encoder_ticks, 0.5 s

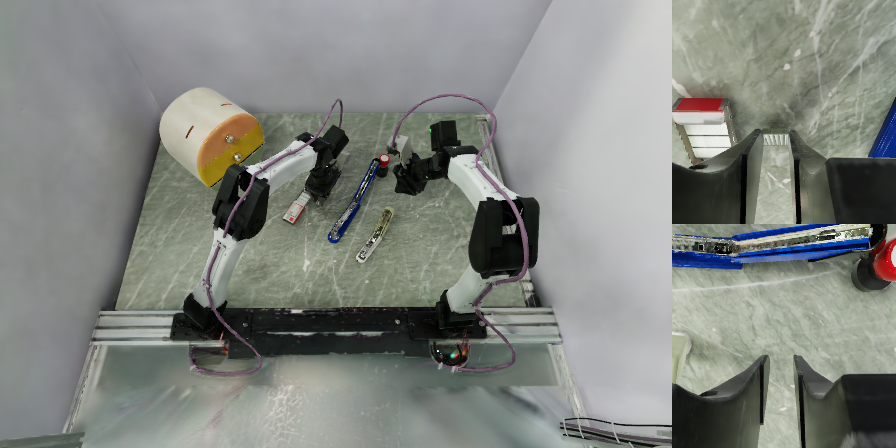R joints 5 97 70 -37 -37 -51, 367 -197 110, 31 62 -72, 90 -44 0, 19. L joints -38 135 113 -57 -2 -7, 377 28 23, 17 -10 -98, -49 -87 0, 18. Camera -185 -7 936, 46 -1 -89, -1 -100 1
2099,3148,2841,1622,1633,1469,19,1620,3583,3334,1395,2025,1967,18

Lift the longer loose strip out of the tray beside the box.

2099,3148,2841,1622,1633,1469,19,1619,3602,3346,1387,2021,1965,16
